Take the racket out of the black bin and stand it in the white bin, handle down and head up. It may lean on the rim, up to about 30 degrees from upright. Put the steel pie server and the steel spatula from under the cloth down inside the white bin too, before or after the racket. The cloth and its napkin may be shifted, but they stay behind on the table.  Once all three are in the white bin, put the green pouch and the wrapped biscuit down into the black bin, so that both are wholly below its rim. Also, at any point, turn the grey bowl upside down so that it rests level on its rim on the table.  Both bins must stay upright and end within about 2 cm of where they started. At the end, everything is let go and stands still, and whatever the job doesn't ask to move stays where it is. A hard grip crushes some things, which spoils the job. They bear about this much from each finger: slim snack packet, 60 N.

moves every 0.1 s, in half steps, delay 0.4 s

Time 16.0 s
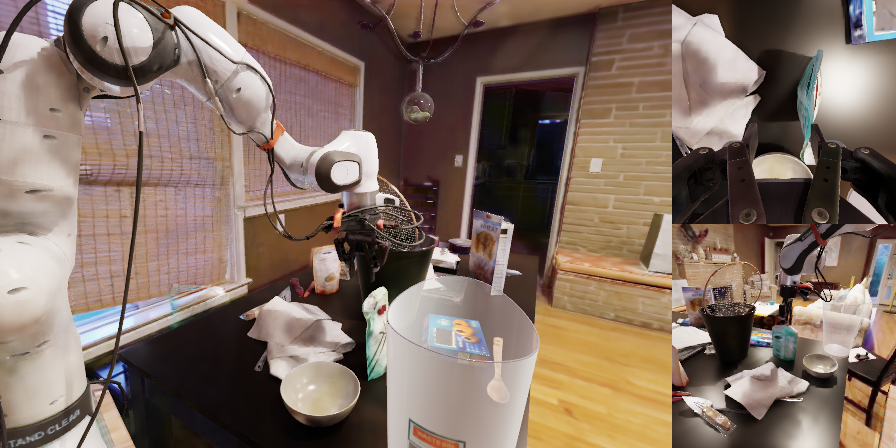C512 R517574441506600508590498457050e422464371

R419524465516488488500
R411532468521488489500
R428524473515490490500
R428528475515490488494
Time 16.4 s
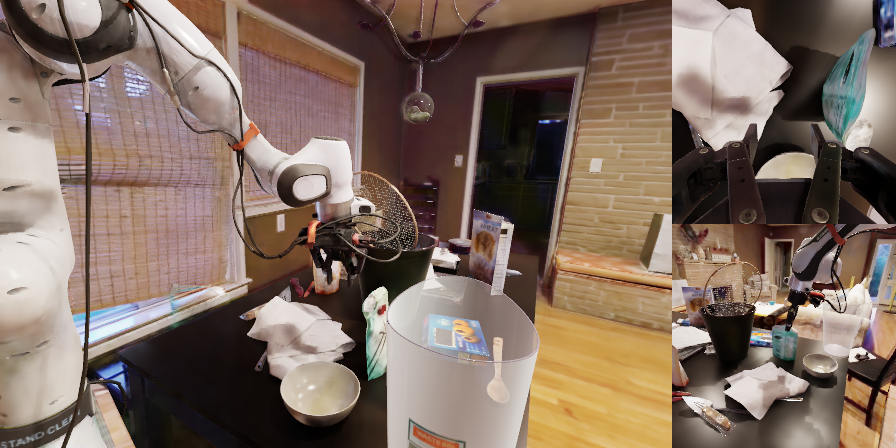C512 R504577438508598519593500463050e412460365

R428532477515490488494
R426536478515490488494
R422544476513490490500
R422548476513488490500
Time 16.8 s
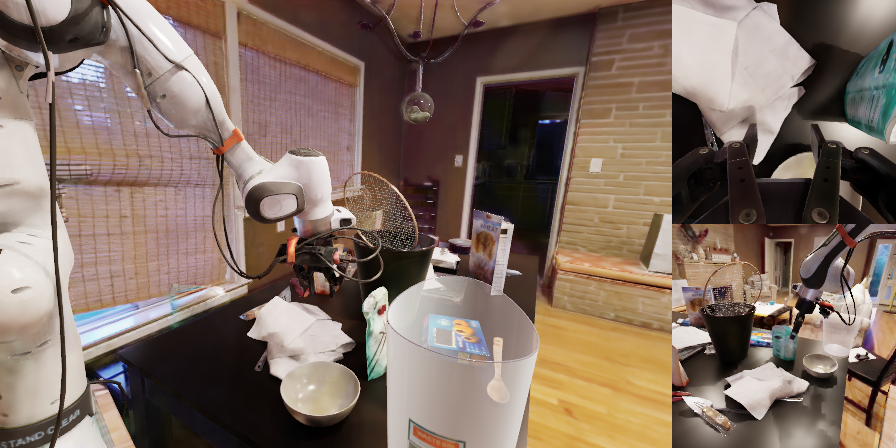C512 R493582436508596528595501469050e406458362

R439538478509490491500
R443544481507490491495
R444550485505490491495
R458542486503492492500
